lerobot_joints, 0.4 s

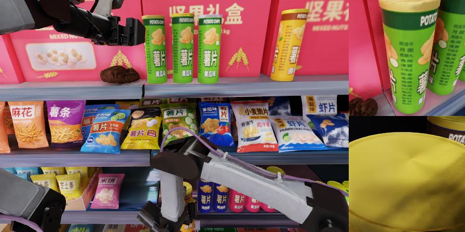R joints 64 171 80 25 77 59, 315 -7 -179, 91 -35 -21, -34 -94 9, 68. L joints -18 63 76 -25 12 2, 328 139 426, 85 -49 -21, -50 -87 0, 92. Camera -238 -4 427, 92 4 -40, 3 -100 -3
{"right_j1.pos": 63.6, "right_j2.pos": 171.4, "right_j3.pos": 80.5, "right_j4.pos": 25.3, "right_j5.pos": 76.7, "right_j6.pos": 59.4, "right_grip.pos": 73, "left_j1.pos": -17.7, "left_j2.pos": 63.1, "left_j3.pos": 75.9, "left_j4.pos": -25.4, "left_j5.pos": 12.0, "left_j6.pos": 2.5, "left_grip.pos": 99}

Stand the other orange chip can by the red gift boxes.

{"right_j1.pos": 67.2, "right_j2.pos": 164.0, "right_j3.pos": 60.1, "right_j4.pos": 65.8, "right_j5.pos": 71.4, "right_j6.pos": 35.3, "right_grip.pos": 65, "left_j1.pos": -17.7, "left_j2.pos": 63.1, "left_j3.pos": 75.9, "left_j4.pos": -25.4, "left_j5.pos": 12.0, "left_j6.pos": 2.5, "left_grip.pos": 100}
